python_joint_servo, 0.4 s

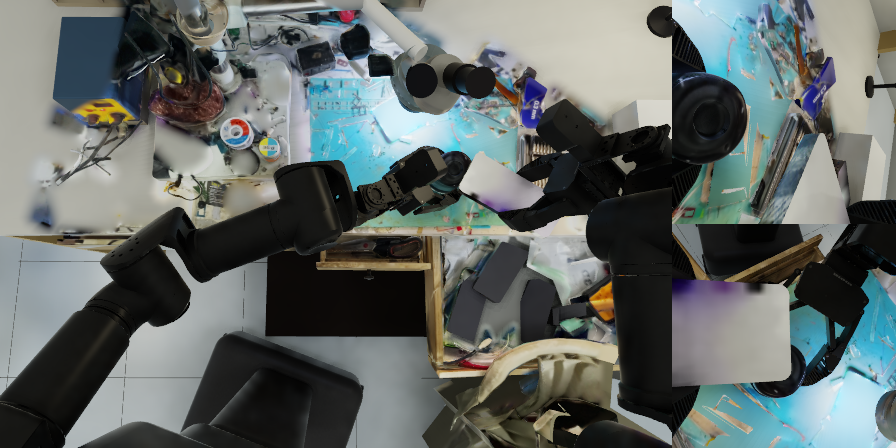R joints -90 -41 82 -62 -17 35 93, 561 -260 143, -14 38 -91, 96 -18 -22, 80. L joints -50 4 -55 -75 43 42 10, 605 -169 35, 62 -58 -52, -68 -73 0, 68. Camera 314 -31 849, 15 4 -99, 35 -94 2
right.servo_j([-1.564, -0.712, 1.437, -1.091, -0.303, 0.602, 1.622])
right.gripper.move(0.080)
left.servo_j([-0.874, 0.072, -0.954, -1.302, 0.752, 0.730, 0.180])
left.gripper.move(0.068)

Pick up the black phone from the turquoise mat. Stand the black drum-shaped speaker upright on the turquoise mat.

right.servo_j([-1.569, -0.712, 1.448, -1.090, -0.319, 0.601, 1.616])
right.gripper.move(0.039)
left.servo_j([-0.876, 0.070, -0.950, -1.301, 0.750, 0.730, 0.175])
left.gripper.move(0.087)
